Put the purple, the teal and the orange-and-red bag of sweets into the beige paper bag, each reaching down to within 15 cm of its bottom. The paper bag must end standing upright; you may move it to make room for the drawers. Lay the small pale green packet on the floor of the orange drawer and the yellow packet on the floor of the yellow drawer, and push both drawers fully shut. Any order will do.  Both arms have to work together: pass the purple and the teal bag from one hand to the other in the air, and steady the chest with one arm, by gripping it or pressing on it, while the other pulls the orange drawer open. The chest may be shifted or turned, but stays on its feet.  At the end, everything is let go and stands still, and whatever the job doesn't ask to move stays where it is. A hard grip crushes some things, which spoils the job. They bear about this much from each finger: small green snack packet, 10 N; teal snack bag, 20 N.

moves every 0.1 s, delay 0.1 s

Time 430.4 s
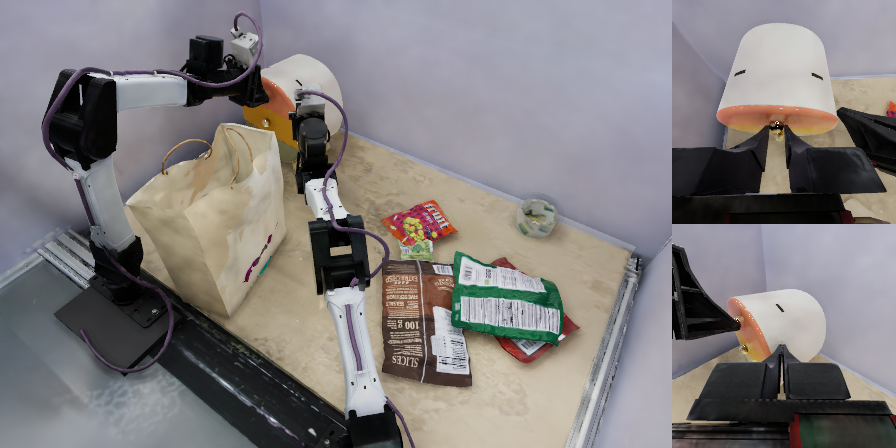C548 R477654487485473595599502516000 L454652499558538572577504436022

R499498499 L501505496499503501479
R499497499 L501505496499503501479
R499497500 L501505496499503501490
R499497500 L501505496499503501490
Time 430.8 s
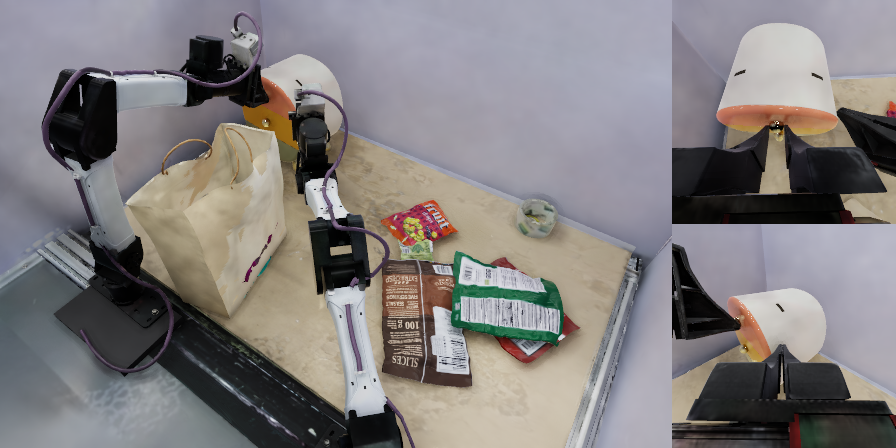C548 R477655487485474595599502516000 L454652499558538572577504436022

R499498500 L501505496499503501490
R499499500 L501505496499503501490
R499502500 L501505496499503501490
R499505500 L501505496499503501490
R499507500 L503505495499503501490
R499510500 L504505494499503501490
R499511500 L506505493499503501490
R499511500 L507505492499503501490
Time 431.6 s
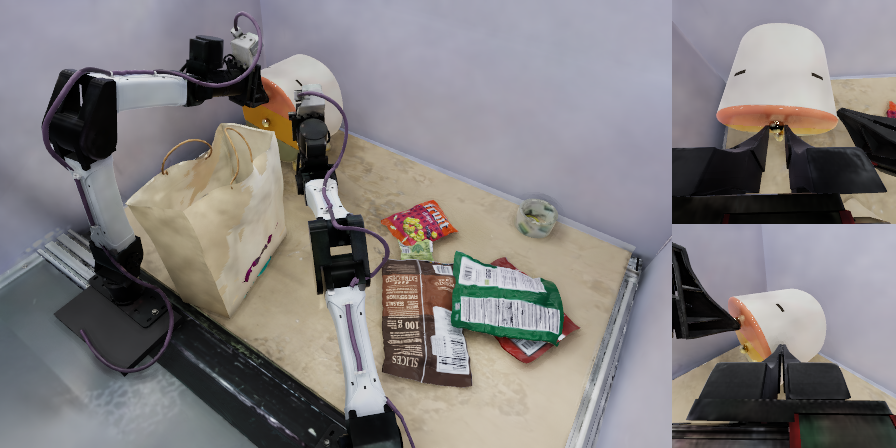C548 R477655487485473595599502516000 L454652499558538572577504436022

R499511500 L507505492499503501490
R499511501 L507505492499503501490
R499511501 L507505492499503501490
R499511501 L507505492499503501490
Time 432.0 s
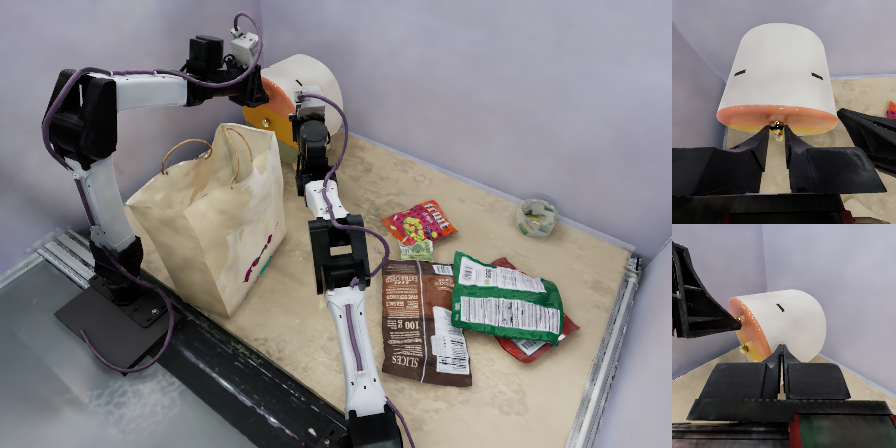C548 R477655487485472595599502517000 L454652499558538572577504436022

R499511501 L507505492499503501490
R499511501 L507505492499503501490
R499511501 L507505492499503501490
R499510501 L507505492499503501490
R500510501 L507505492499503501490
R499510501 L507505492499503501490
R499510501 L507505492499503501490
R499510501 L507505492499503501490
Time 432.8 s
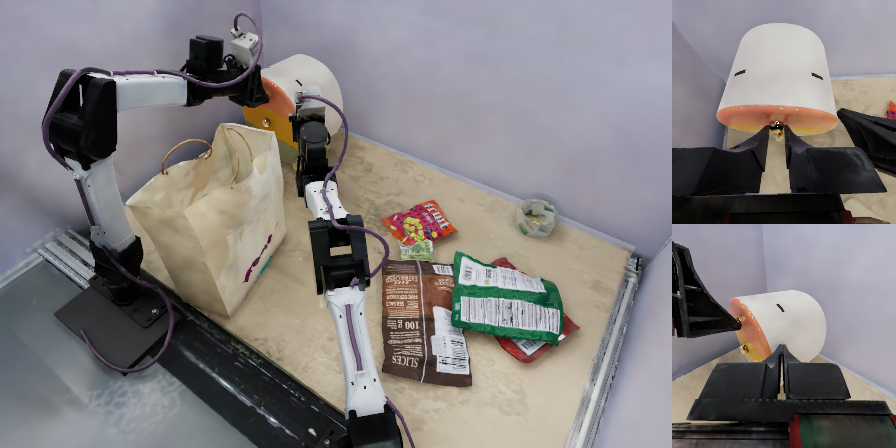C548 R477655487485471594599502517000 L454652499558538572577504436022

R500510501 L507505492499503501490
R499510501 L507505492499503501490
R499510501 L507505492499503501490
R499510501 L507505492499503501490
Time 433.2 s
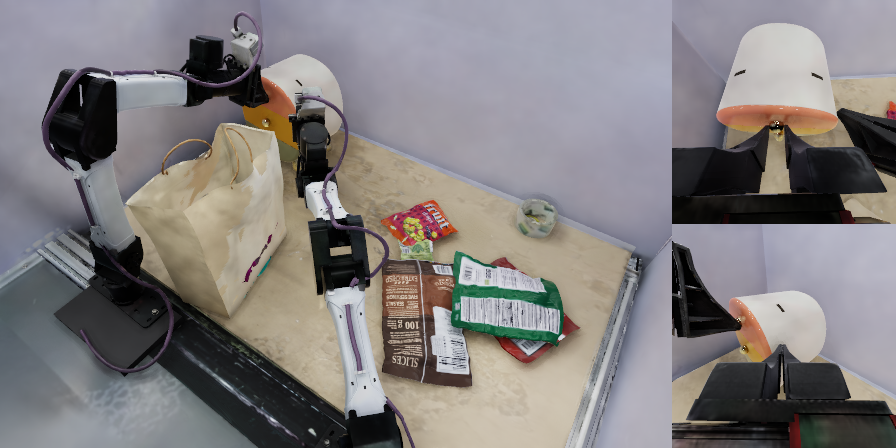C548 R477655487485470594599502517000 L454652499558538572577504436022

R500509501 L507505492499503501490
R499510501497500499500 L507505492499503501490
R499509501497500499500 L507505492499503501490
R499509501497500499500 L506505491499503501490
R500509501 L505505490499503501490
R499508501 L503505488499503501490
R499508501 L501505486498503501490
R499508501 L498505483498503501490
R500508501 L495505480498503501490
R499508501 L491506475498503501490
R499508501 L487506472498503501490
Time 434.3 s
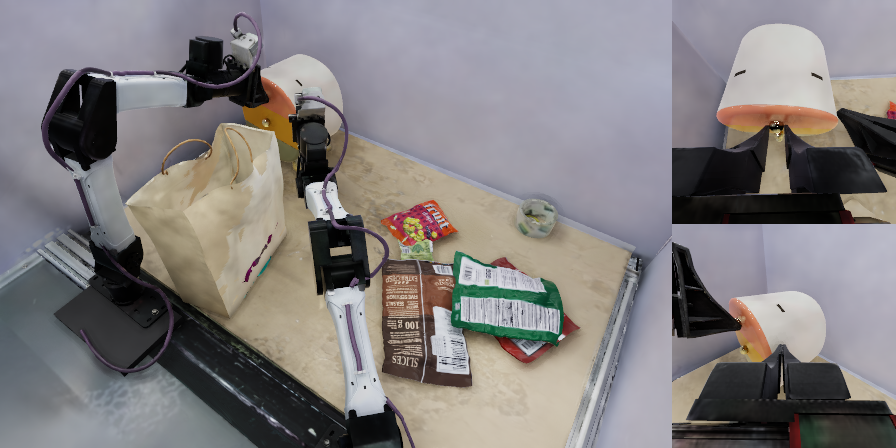C548 R477655487485470594599502517000 L454652499558537573577504436022

R499508501 L484506469497504502490
R499508501 L483506468496504502490
R499508501 L482506468496504502490
R499508501 L480506467496505502490
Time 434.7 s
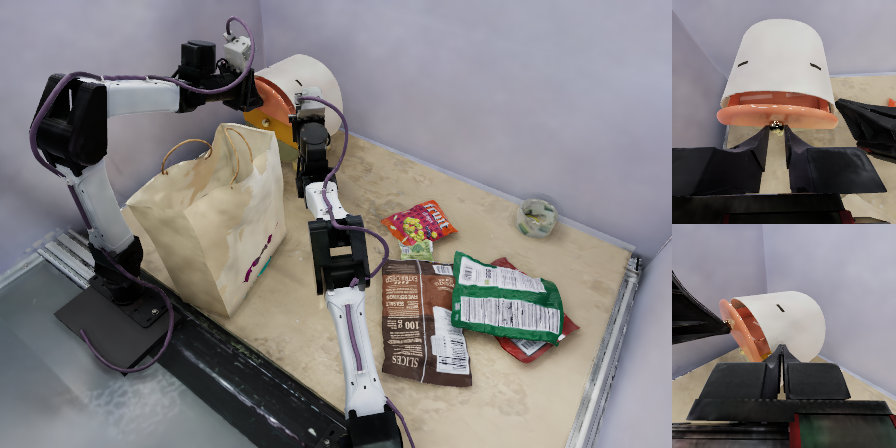C548 R477655487485470594599501516000 L450652494558537573577504437022

R500508501 L479506466496505502490
R499508501 L478506466496505502490
R499508501 L478506466496505502490
R499508501 L478506466496505502490
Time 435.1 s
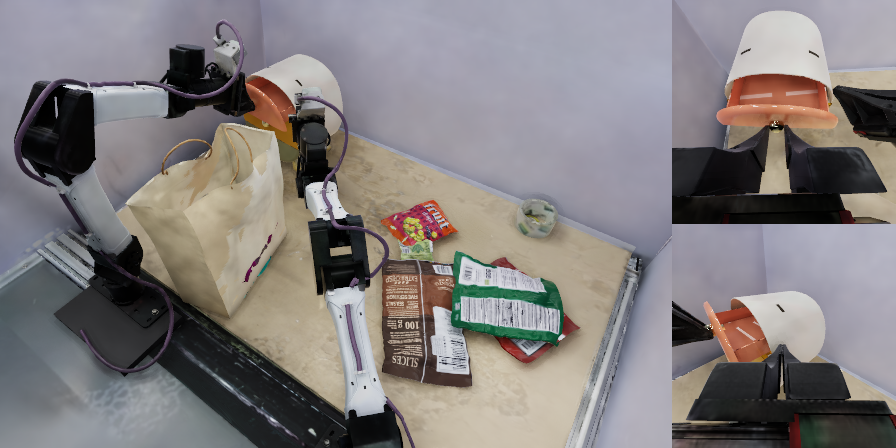C548 R477655487485470594599501516000 L445652488558537572577504436022

R499507501 L478506467496505502490
R499508501 L478507468496504502490
R499508501 L479507469496504502490
R499508501 L479507470497504502490
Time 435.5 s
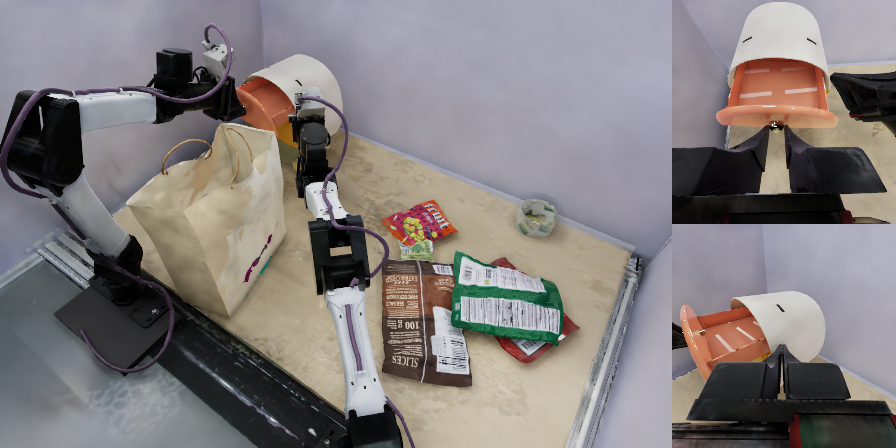C548 R477655487485470594599501516000 L441652483559538572576504435022

R499508501 L480507472496504502490
R499508501 L481507474497504502490
R499507501 L481507478497502502490
R499507501 L480507481498501502490
